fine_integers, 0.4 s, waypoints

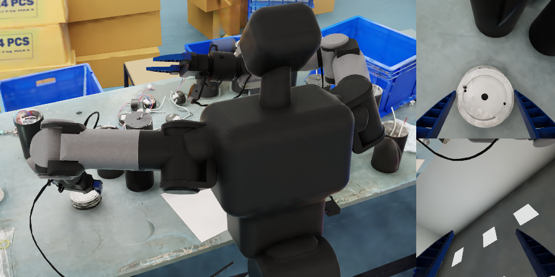R 426 172 457, 9 98 16, -75 -4 66, 102. L 419 429 49, 41 -25 -88, -50 -86 1, 93. Camera -860 464 1163, 76 -27 -60, -33 -94 0
42553,17195,45678,-6243,15674,17682,10187,41883,42909,4894,28209,-7581,7095,9314

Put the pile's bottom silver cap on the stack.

42559,17190,45646,-6296,15644,17687,10220,42449,42709,3494,28322,-7646,7069,8270
